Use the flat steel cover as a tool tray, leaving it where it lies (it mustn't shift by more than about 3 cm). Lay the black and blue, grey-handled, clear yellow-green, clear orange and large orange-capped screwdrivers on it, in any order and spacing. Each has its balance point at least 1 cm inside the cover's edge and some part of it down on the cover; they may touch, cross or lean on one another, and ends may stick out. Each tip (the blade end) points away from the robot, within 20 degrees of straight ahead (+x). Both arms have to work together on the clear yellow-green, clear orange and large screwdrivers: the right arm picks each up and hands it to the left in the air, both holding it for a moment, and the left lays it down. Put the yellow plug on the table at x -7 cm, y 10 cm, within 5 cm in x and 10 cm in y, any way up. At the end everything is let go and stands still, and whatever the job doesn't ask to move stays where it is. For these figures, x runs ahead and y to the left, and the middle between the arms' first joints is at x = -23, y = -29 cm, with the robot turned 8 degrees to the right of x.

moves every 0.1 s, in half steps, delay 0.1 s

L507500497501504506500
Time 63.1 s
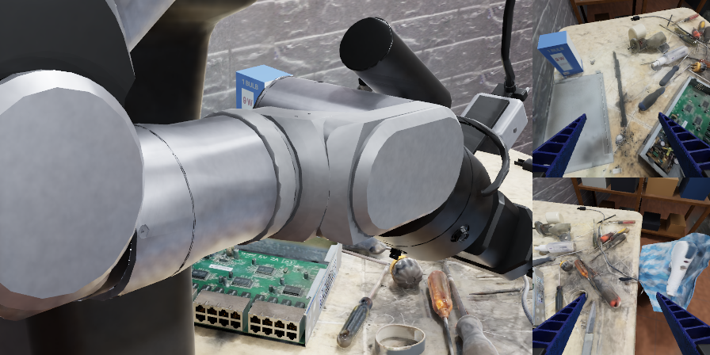C525 R554593406556557560575496434104e471530319 L467596511574559533541500409103e369514463

L515502492504508515500
L537506486507520530487
L552514480508528540487
L562522478507536542483
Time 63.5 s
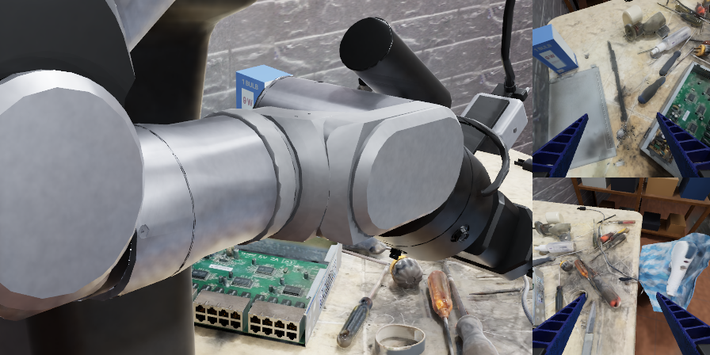C525 R554593406556557560575496434104e471530319 L470599509565571528532509406095e373517469

L563530476505540545489
L561536475503542545484
L560538477503544543488
L556542481499544542483
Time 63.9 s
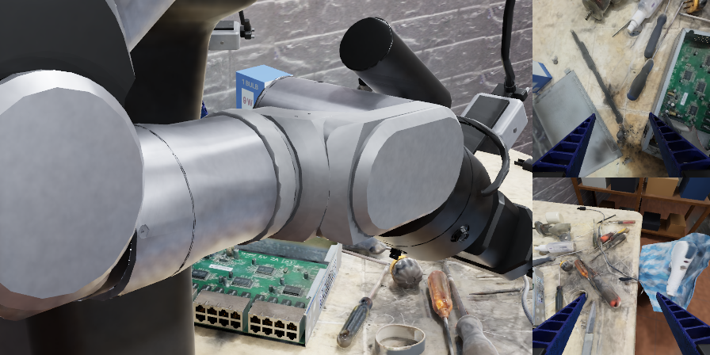C525 R554593406556557560575496434104e471530319 L481606504544589515500517401074e390527490

L556544481495544542488
L549546486494544539485
L543546485490542535490
L528536492494528525491
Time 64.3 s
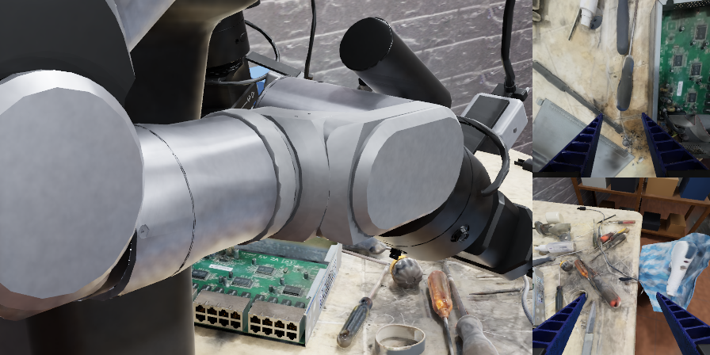C525 R554593406556557560575496434104e471530319 L491615500518598500464507407054e416535502

L516524499495518517500
L504512499496508510500
L504504503
hold
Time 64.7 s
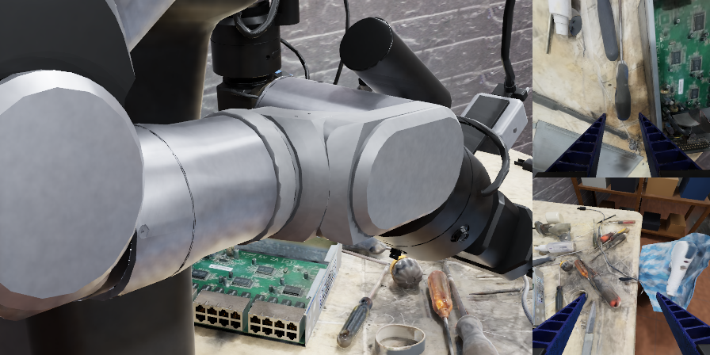C525 R554593406556557560575496434104e471530319 L494619499508600496453500412048e428537503

hold
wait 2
L500510498
L500520498
L498542500
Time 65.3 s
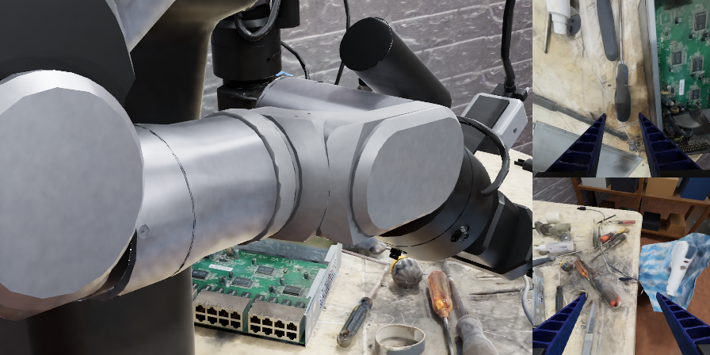C525 R554593406556557560575496434104e471530319 L494621499508600496453500412048e428538503

L496560499
L496560497
L498550498
L500532500500498500493
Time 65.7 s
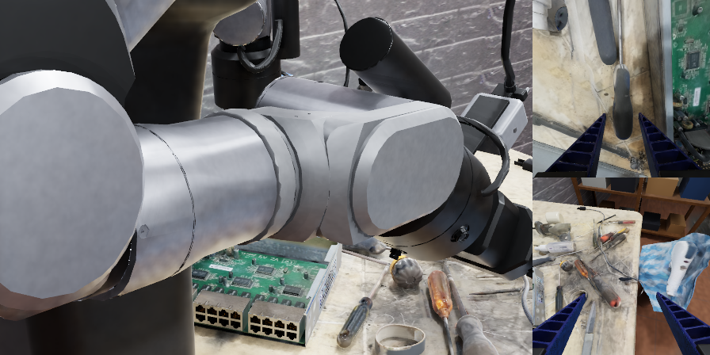C525 R554593406556557560575496434104e471530319 L495631499508600496453500412048e430541500

L498520500500498500493
L498510500500500500479
L498504500500500500482
L498500500500498500475
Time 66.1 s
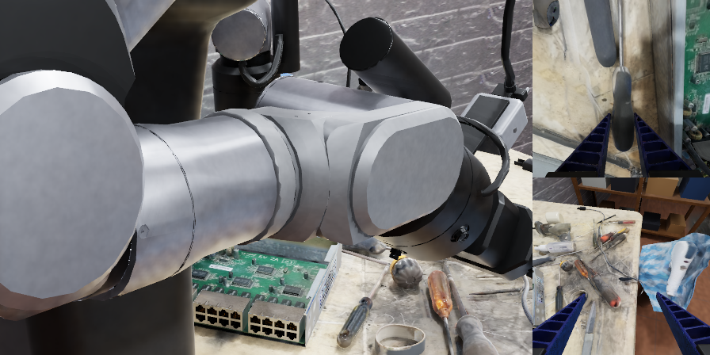C525 R554593406556557560575496434104e471530319 L495635499508600496454500411032e430542499

L498498500502498500479
L496496501502498502471
L494492501501496504471
L494482501501496504471
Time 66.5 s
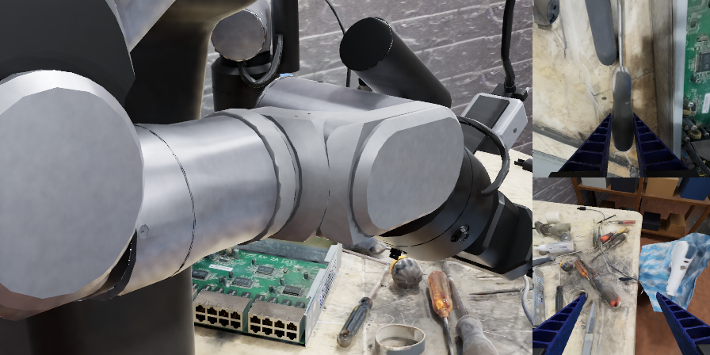C525 R554593406556557560575496434104e471530319 L494634499507600497455500411030e430542499

L496472499502496502490
L500446502
L500428502
L504436503
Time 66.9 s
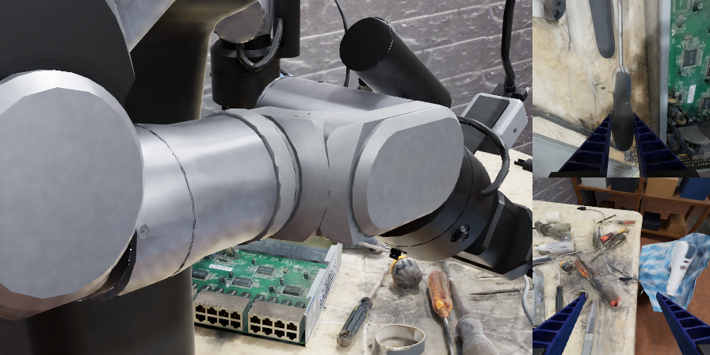C525 R554593406556557560575496434104e471530319 L492627498504600497457499410030e429541500

L504454503
L502478502
L504492503
hold
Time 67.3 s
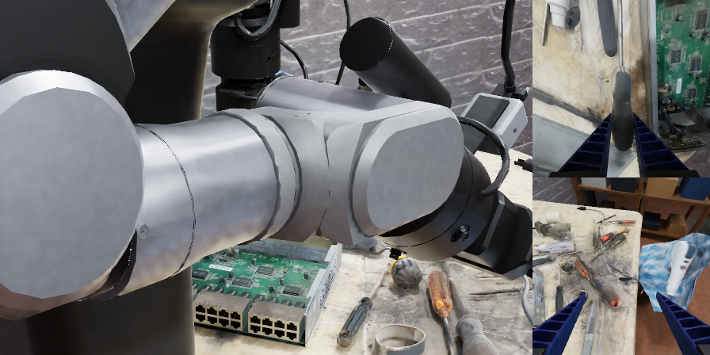C525 R554593406556557560575496434104e471530319 L493619498505600497457500410030e428538503

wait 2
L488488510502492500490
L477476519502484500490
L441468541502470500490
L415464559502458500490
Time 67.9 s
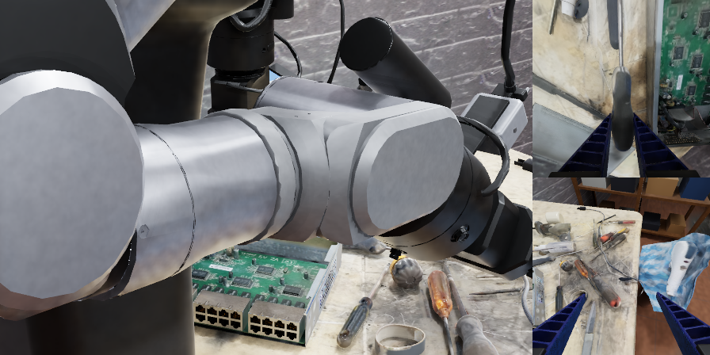C525 R554593406556557560575496434104e471530319 L489616501505600499465501406029e424536504

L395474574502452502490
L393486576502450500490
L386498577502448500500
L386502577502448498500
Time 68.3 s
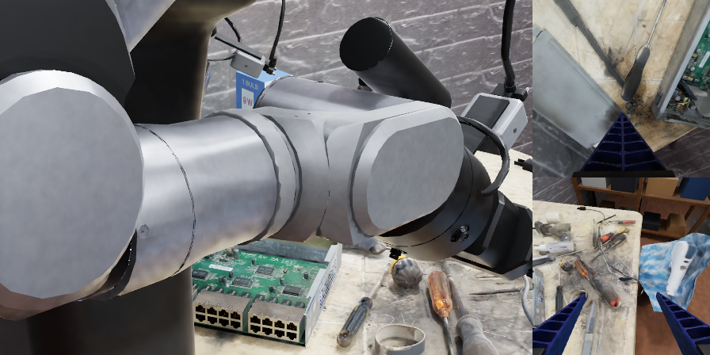C525 R554593406556557560575496434104e471530319 L469611516505600502499502400000e408528504

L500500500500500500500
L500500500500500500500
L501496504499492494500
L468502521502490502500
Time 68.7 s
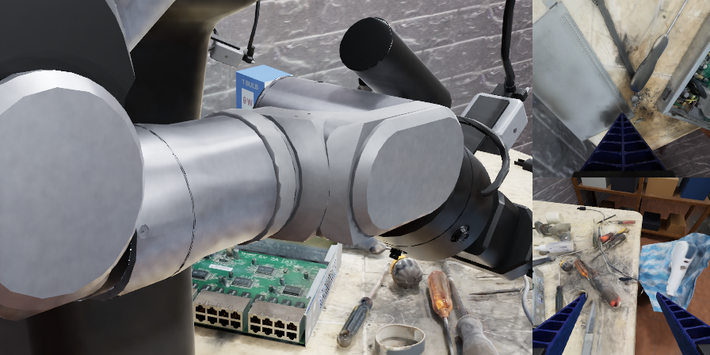C525 R554593406556557560575496434104e471530319 L463611520506600502511501401000e401524503

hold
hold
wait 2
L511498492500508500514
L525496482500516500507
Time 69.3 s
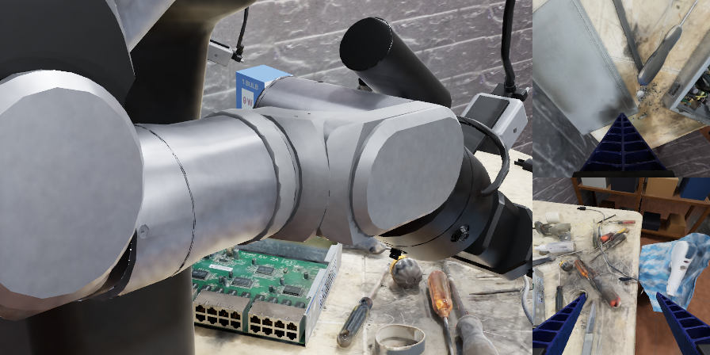C525 R554593406556557560575496434104e471530319 L461612521506600502513502401001e401524503

L557504459498534500516
L580514442498548498511
L592528434497554495522
L587538437496554497515
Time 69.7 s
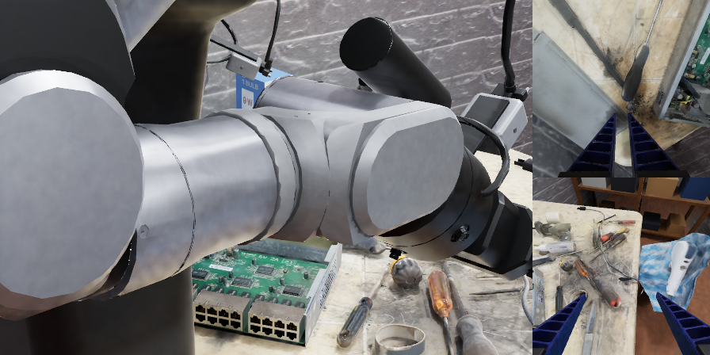C525 R554593406556557560575496434104e471530319 L473613513508600500486501401021e408528504

L560534457498538500513
L534526475500522500507
L513516492500510500500
L505506497
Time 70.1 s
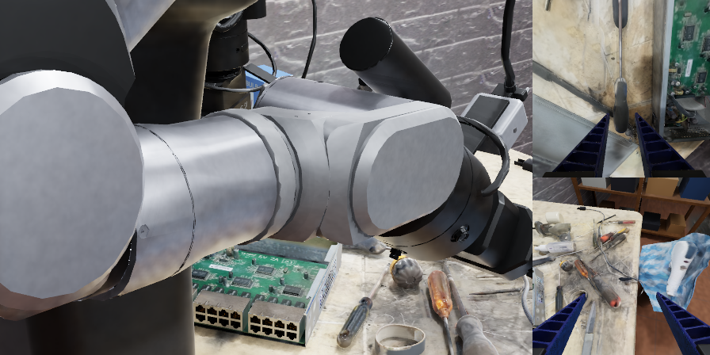C525 R554593406556557560575496434104e471530319 L484619505508600496463500407038e418535504

hold
hold
hold
L502510502
L502520502
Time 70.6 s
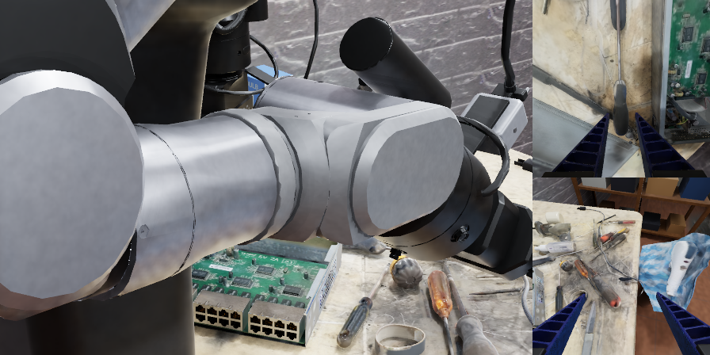C525 R554593406556557560575496434104e471530319 L484620505508600496462500408038e419535503

L504540501
L504554501
L502550500
L502540500
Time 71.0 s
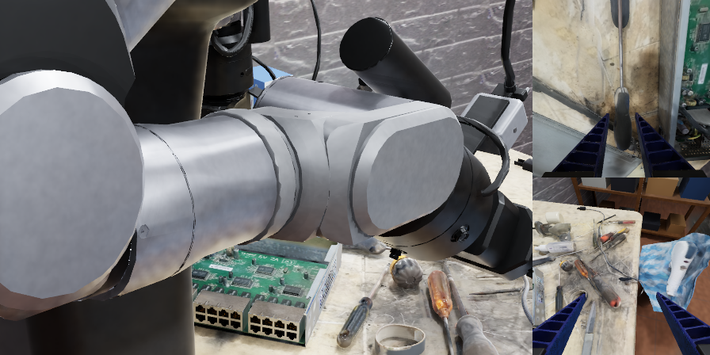C525 R554593406556557560575496434104e471530319 L485628505508600496462499408038e420538501

L502522500502500500488
L500510498502500500488
L500502498500500500476
L500500498500500500482
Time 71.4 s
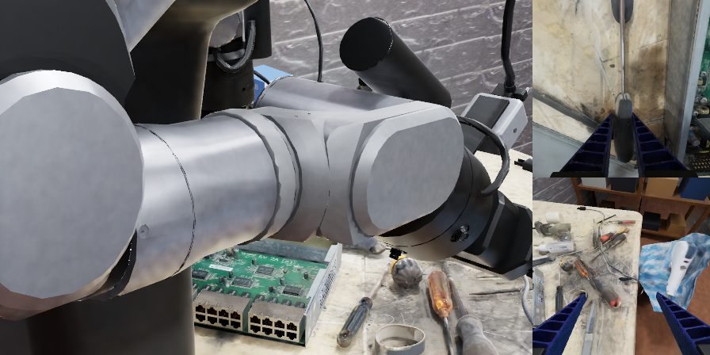C525 R554593406556557560575496434104e471530319 L486632505508600497462500408025e422540500

L500488498500500500480
L500476498500500500480
L500446502500500500480
L500424502
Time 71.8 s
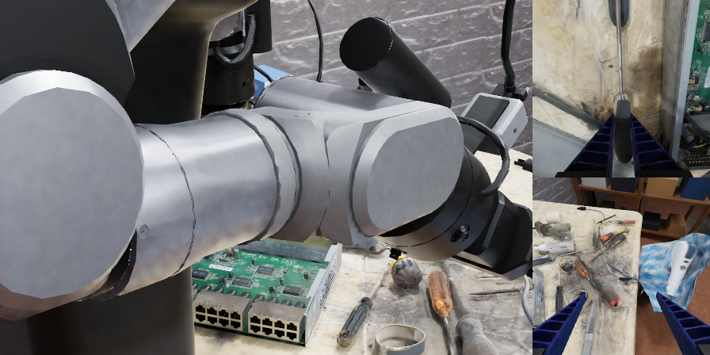C525 R554593406556557560575496434104e471530319 L485628504508600496462500408022e421539501

L504432503
L506452501
L502476500
L502490502
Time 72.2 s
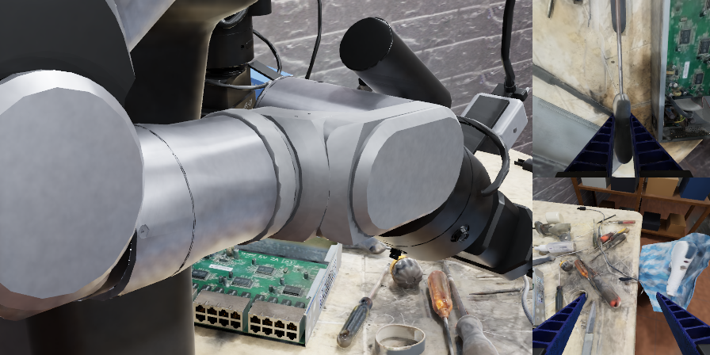C525 R554593406556557560575496434104e471530319 L485617504508600496462500408022e419535504

hold
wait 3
L490490511500492500490
L479480519500484500490
L448472546502468502490
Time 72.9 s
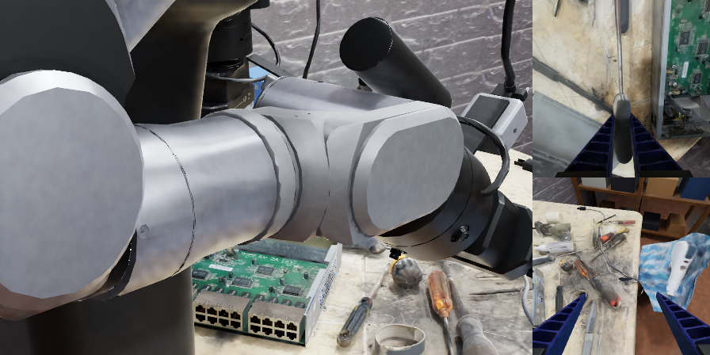C525 R554593406556557560575496434104e471530319 L484615506508600497465500406022e417533504

L423468565502454502490
L406480582504446503490
L402492581502446500490
L395506584502446502490
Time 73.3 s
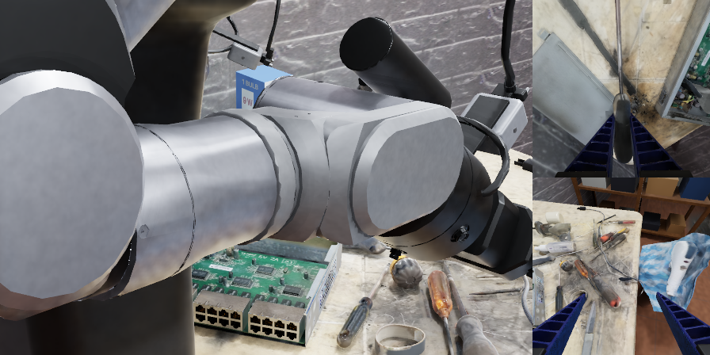C525 R554593406556557560575496434104e471530319 L469610519508600500498501400022e406526505

L395514588504444503490
L397526587504444501490
L397534585502444500490
L410554571502448500490
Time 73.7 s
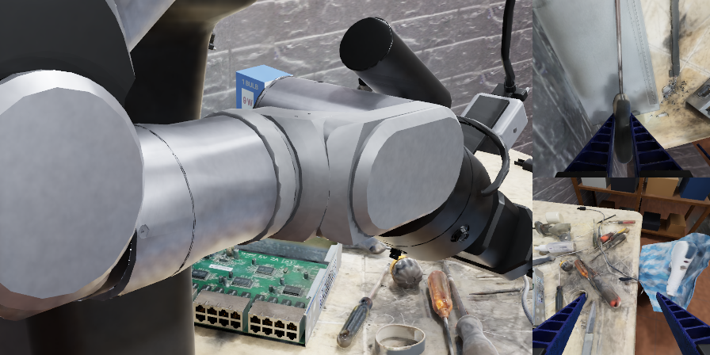C525 R554593406556557560575496434104e471530319 L448614536506600505536502407022e396521502

L425568561502450498490
L454572533502466498490
L476566521502480500490
L495550503500492500490
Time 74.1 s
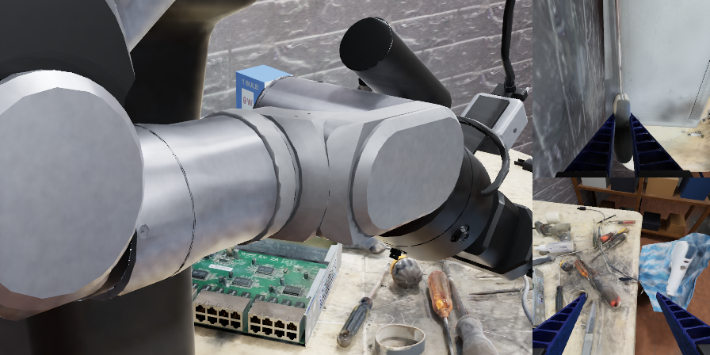C525 R554593406556557560575496434104e471530319 L436627547505600508562503421022e396526499

L496534501
L500518500500502500504
L500510500
L500506500500500500514
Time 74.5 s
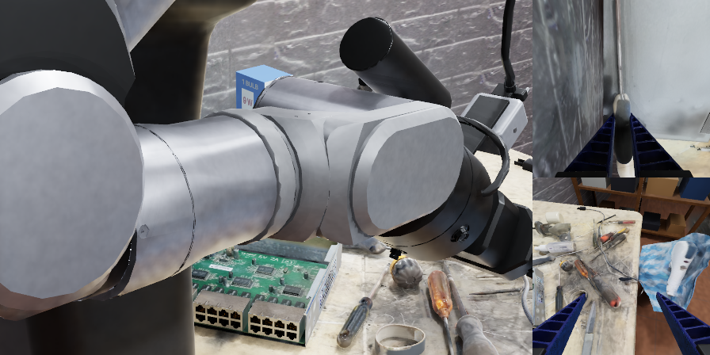C525 R554593406556557560575496434104e471530319 L435632547505600508563503422022e399530498

L498504498500500500509
L498504498500500500505
hold
hold
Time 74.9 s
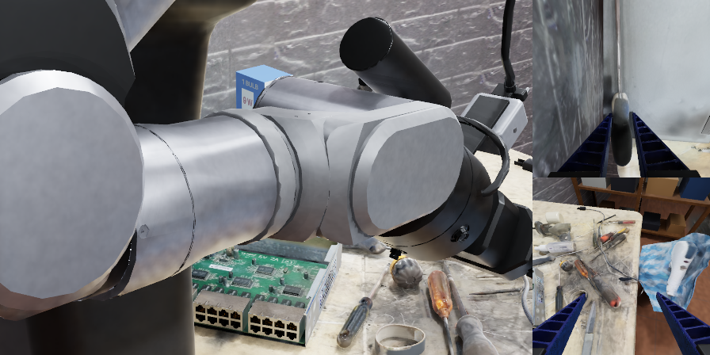C525 R554593406556557560575496434104e471530319 L435633547505599509563503422031e399530498

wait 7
L500486500
L500474498
L509446495500504500500
L518428487500508500500
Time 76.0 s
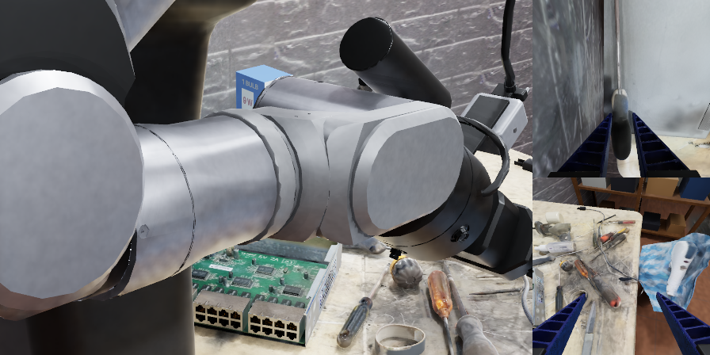C525 R554593406556557560575496434104e471530319 L435629546505600508563503422031e398528498

L551432470500518500500
L579446450498526500500
L601462437498534500500
L608474436500536500500
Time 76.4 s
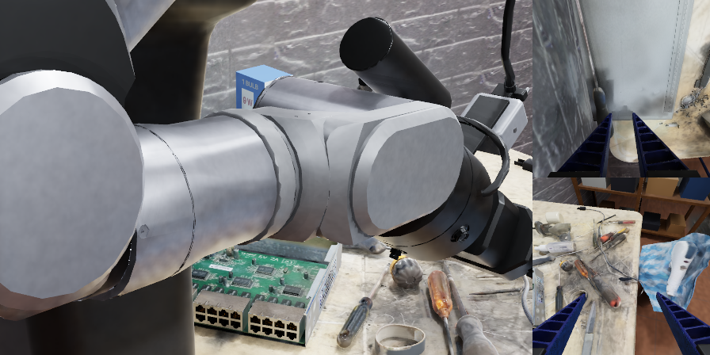C525 R554593406556557560575496434104e471530319 L446618539505600507552503414031e397524500

L613484429498536500500
L613486429498534500500
L613488429498534500500
L613490429498536500500
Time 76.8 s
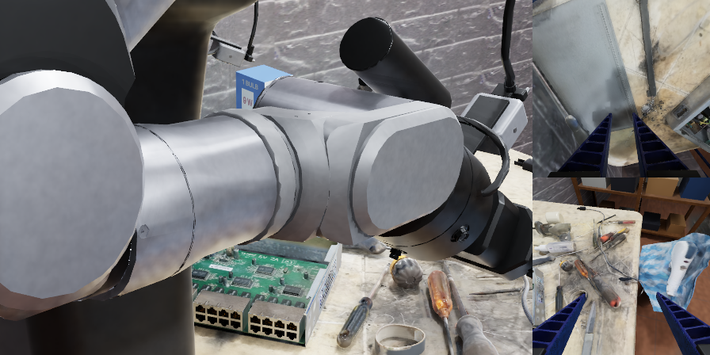C525 R554593406556557560575496434104e471530319 L468615525506600504529502404031e408529503

L610492431498536498504
L610494431498534498500
L608498430498534500500
L608500432498534500500
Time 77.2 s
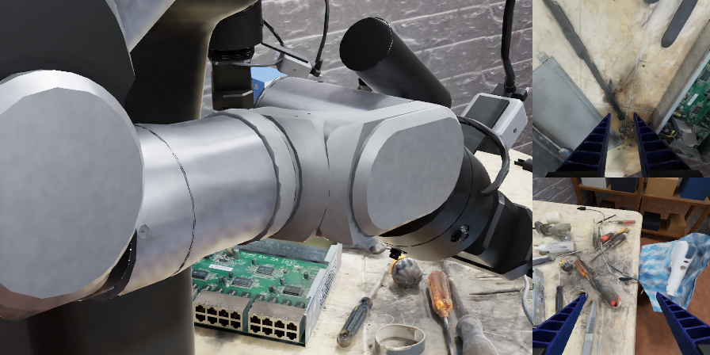C525 R554593406556557560575496434104e471530319 L490614510507600501504501400034e425536504

L608504434500534498500
L608508434500534498500
L599518437498532500500
L594526442500530500500
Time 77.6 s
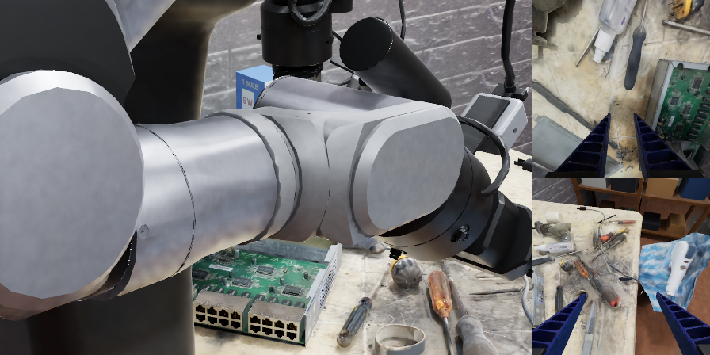C525 R554593406556557560575496434104e471530319 L512615496508600498479500402034e445540500

L565526462500522500500
L540522476500514500500
L513512496
L505502497
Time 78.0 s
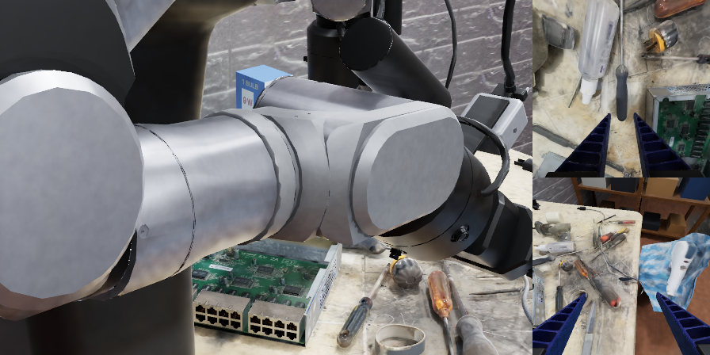C525 R554593406556557560575496434104e471530319 L524620489508600497465500406034e458540495

hold
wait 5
L502510500
L504520501
L506542499
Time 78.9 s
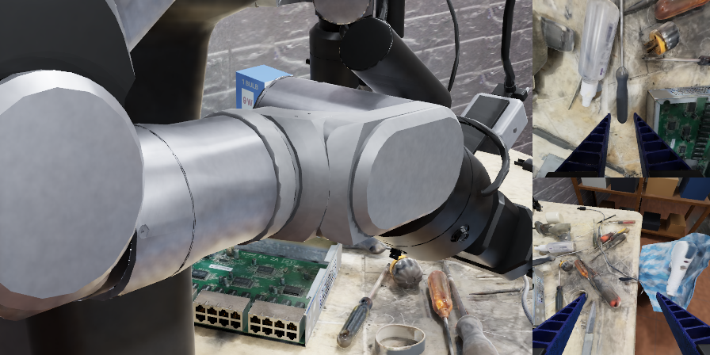C525 R554593406556557560575496434104e471530319 L525622489508600497465500406034e459541494

L509556497
L505556497
L502550498
L502534498
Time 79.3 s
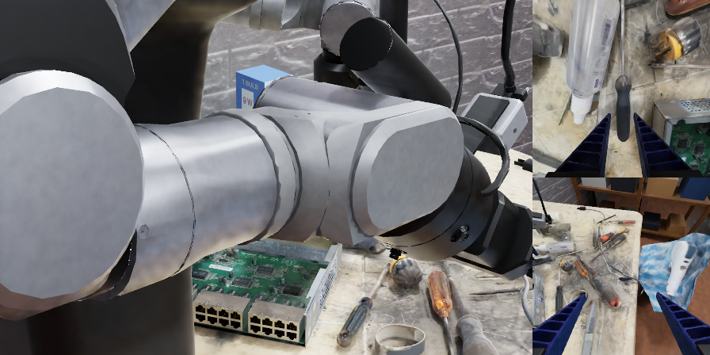C525 R554593406556557560575496434104e471530319 L526632489508600497465500406034e461542490

L500520498
L502508498500500498483
L500504498500500498483
L499500496500500500480
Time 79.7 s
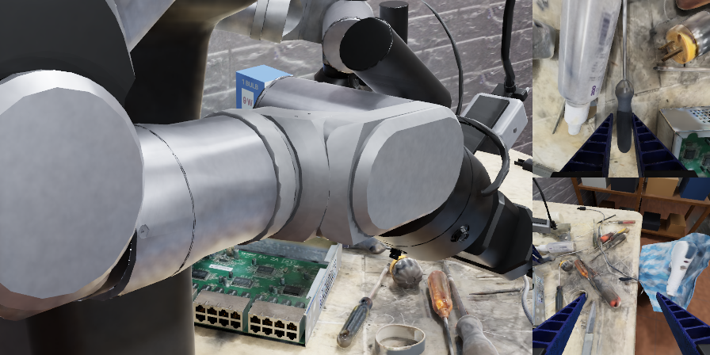C525 R554593406556557560575496434104e471530319 L527635489508600497465500406024e463543488

L498496498500500500486
L499484494500502500480
L497472491500500500481
L499448492500500500481
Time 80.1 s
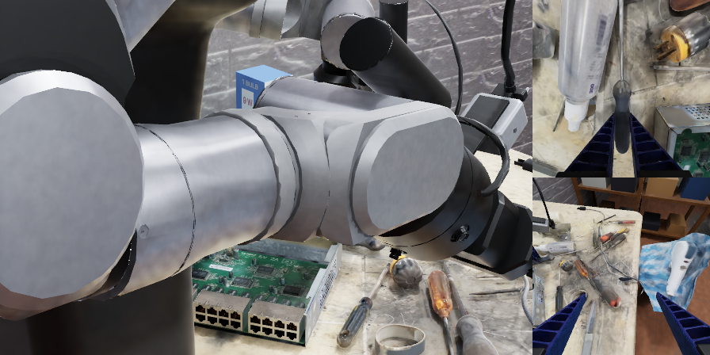C525 R554593406556557560575496434104e471530319 L526633488508600497465500406021e462543489

L499428496
L505438497
L507456497
L502480498
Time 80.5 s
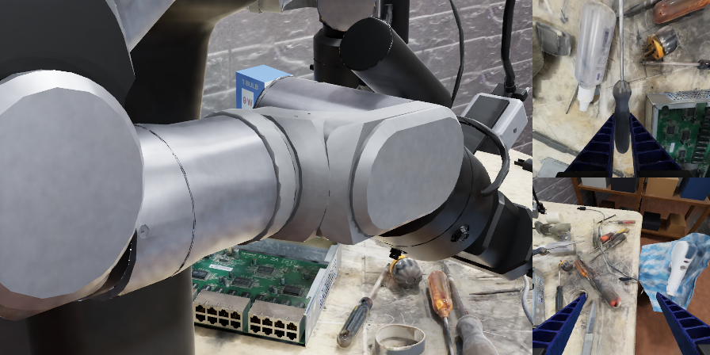C525 R554593406556557560575496434104e471530319 L526621487508600497465500406021e460541493

L502492500
hold
hold
hold
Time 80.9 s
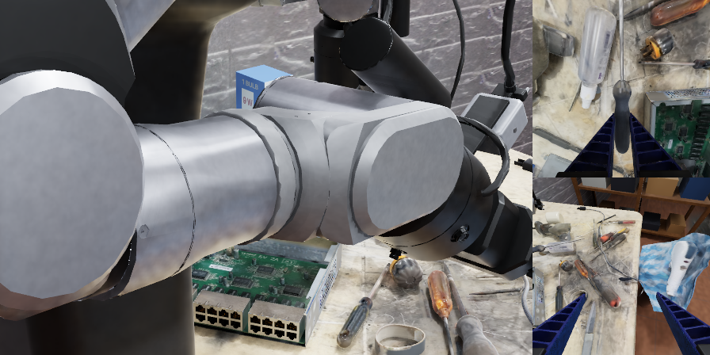C525 R554593406556557560575496434104e471530319 L526620487508600497465501406021e459541494

L487490506498494500490
L474480512498488500490
L440472533500478500490
L411466546500468500490
L391476559500464502490
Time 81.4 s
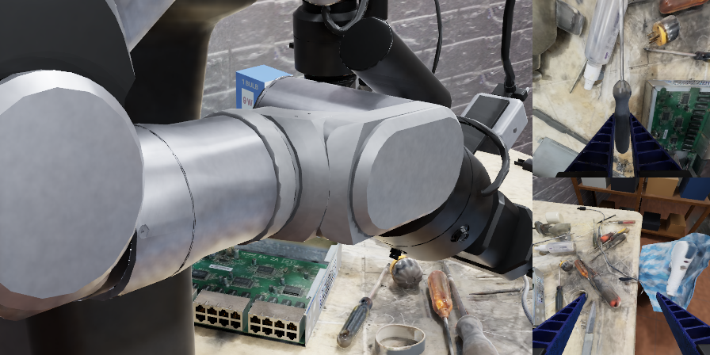C525 R554593406556557560575496434104e471530319 L517615492508600498477500403021e450540498

L388482557500464500490
L383492560500462500490e384472528
L383496560500462500490e387464522
L383500562500464500490
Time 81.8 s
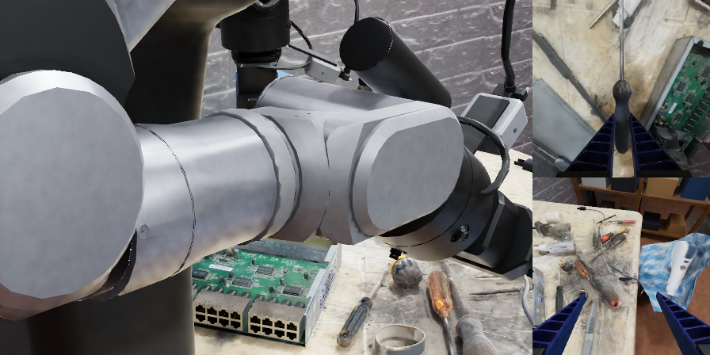C525 R554593406556557560575496434104e471530319 L494612505508600500505500400021e427537503

L383504558500464500490
L383510562500462500490
L383512562500460500490
L380520564500460500490
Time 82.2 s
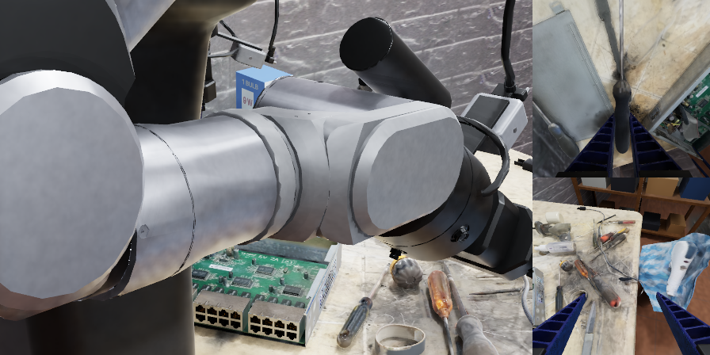C525 R554593406556557560575496434104e471530319 L470613518508600502531500405021e407529503

L381528562500462500490
L392544555500462502490
L405558549502464502490
L440564531500476500490
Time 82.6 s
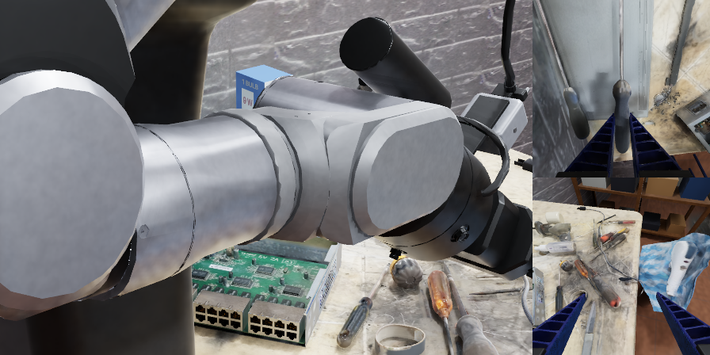C525 R554593406556557560575496434104e471530319 L448620530507600505556500417021e395524498

L465566515500486500490
L489550504500494500490
L496536499
L502518500500500500504
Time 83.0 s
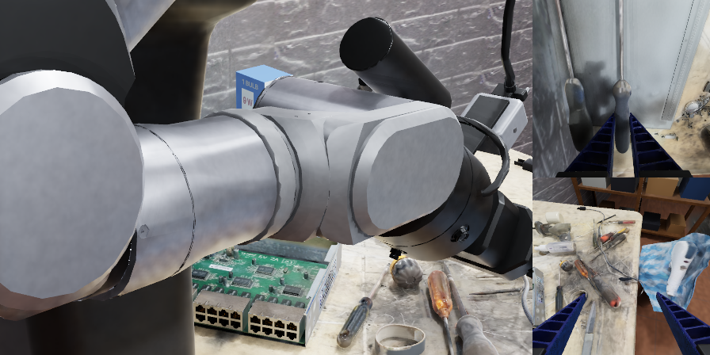C525 R554593406556557560575496434104e471530319 L442631533507600506563500422021e395528495

L500510498
L500504500500500498514
L502504500500500498509
L500502498500500500508
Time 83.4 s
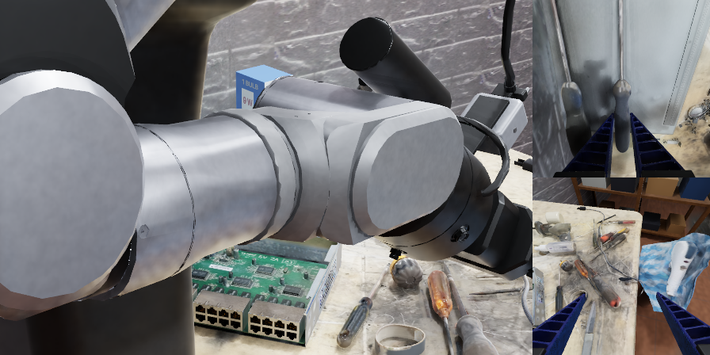C525 R554593406556557560575496434104e471530319 L442633533507600506563500422027e396530495

hold
hold
hold
hold
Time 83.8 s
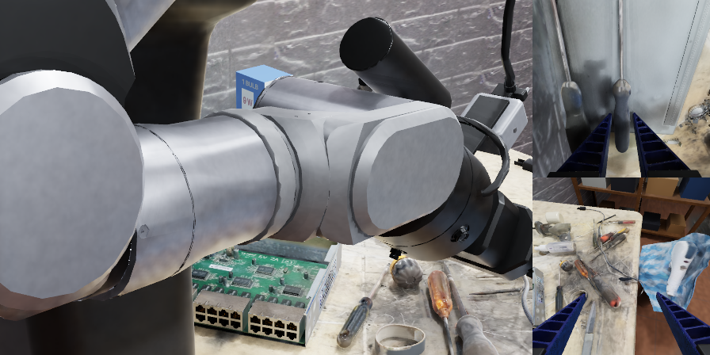C525 R554593406556557560575496434104e471530319 L442633533507600506563500423032e395529495

hold
L500486500
L498472500
L509446493500508500500
L521426483498514500500
L559432463497532495500
